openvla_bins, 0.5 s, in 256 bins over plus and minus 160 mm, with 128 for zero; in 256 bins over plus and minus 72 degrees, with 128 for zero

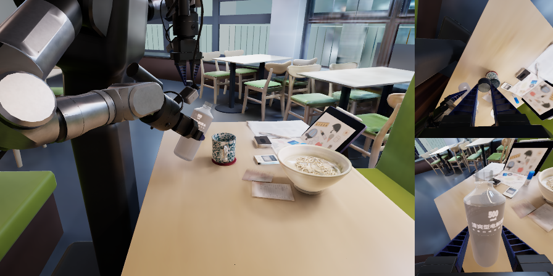R -39 -15 848, 45 21 87, 77 40 -50, 66. L -68 -203 974, 0 92 38, 80 -23 56, 30. Camera 468, 0 -92 -39

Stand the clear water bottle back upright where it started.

125 149 133 156 156 90 63 135 179 34 128 128 128 0
